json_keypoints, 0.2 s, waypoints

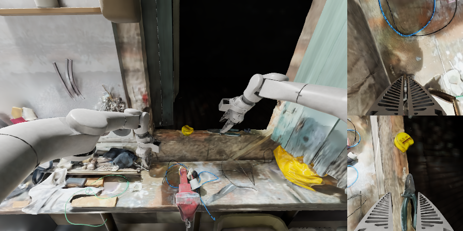R 749 -258 245, 46 19 -87, 89 -16 43, 64. L 654 182 34, 6 -2 -100, -95 32 -6, 7. Base. Camera 57 24 700, 88 0 -48, 0 -100 -1
{"right": {"points": [693.8, -281.1, 349.9, 711.0, -251.6, 227.3, 786.0, -265.3, 263.6]}, "left": {"points": [647.4, 184.6, 153.8, 641.6, 186.7, 33.2, 667.0, 178.1, 34.9]}, "base": [0.0, 0.0, 0.000]}

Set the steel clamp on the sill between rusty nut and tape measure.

{"right": {"points": [694.0, -281.0, 349.8, 711.0, -251.5, 227.2, 786.2, -265.1, 263.6]}, "left": {"points": [647.4, 184.8, 153.8, 644.9, 185.6, 33.4, 663.8, 179.2, 34.7]}}
